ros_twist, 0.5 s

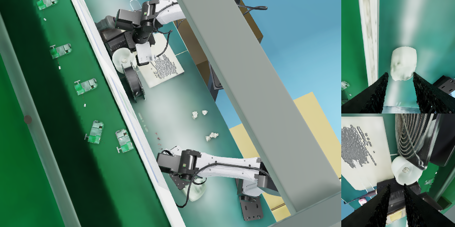R 319 -326 111, 29 -3 -96, 94 19 28, 29. L 214 175 82, 2 0 -100, -91 -42 -2, 52. Camera 279 365 1438, -4 -30 -95, -99 16 -1

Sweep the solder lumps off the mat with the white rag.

right_twist: {linear: {x: 0.004, y: -0.002, z: 0.000}, angular: {x: -0.01, y: -0.01, z: 0.01}}
right_gripper: {position: 0.029}
left_twist: {linear: {x: 0.001, y: 0.001, z: -0.001}, angular: {x: -0.01, y: 0.00, z: 0.01}}
left_gripper: {position: 0.051}
